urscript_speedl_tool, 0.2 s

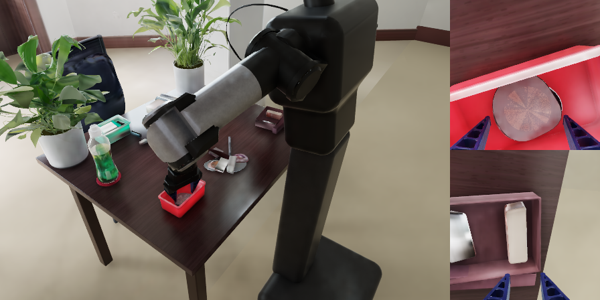R 229 741 1318, 8 98 15, 47 -17 87, 28. L -144 811 785, -11 98 14, 78 0 62, 66. Camera 843, 0 62 79, 100 0 0

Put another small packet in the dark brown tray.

speedl(in_tool([0.000, 0.000, 0.000, 0.00, 0.00, 0.00]), a=5) # right
rq_move(188) # right
speedl(in_tool([0.029, -0.004, -0.178, 0.00, -0.01, -0.01]), a=5) # left
rq_move(92) # left
